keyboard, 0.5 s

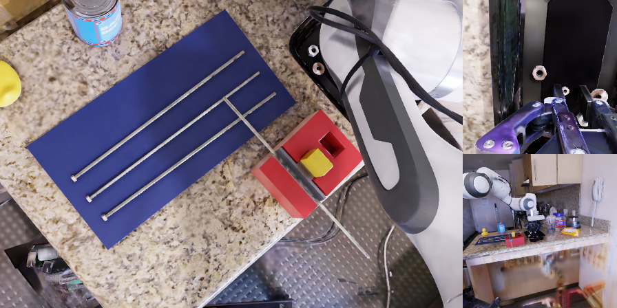R 312 686 242, -1 100 -1, -69 -1 -72, 22. Camera 708, 19 98 11, 98 -19 0

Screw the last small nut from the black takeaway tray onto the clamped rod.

> r1
